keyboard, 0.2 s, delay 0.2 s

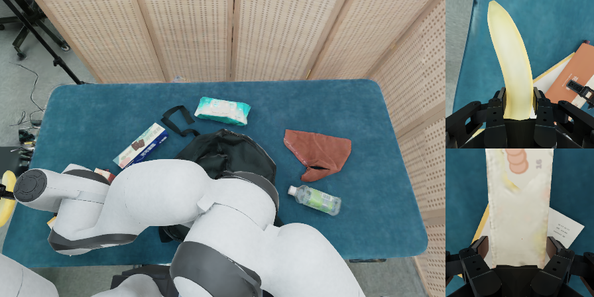R -451 804 129, -16 99 4, 94 16 -30, 75. L -672 735 136, 43 90 -5, 86 -39 31, 34. Camera 856, -1 93 38, 100 1 0

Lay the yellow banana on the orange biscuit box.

R> d6 r27 s1 e1 x1 L> x1
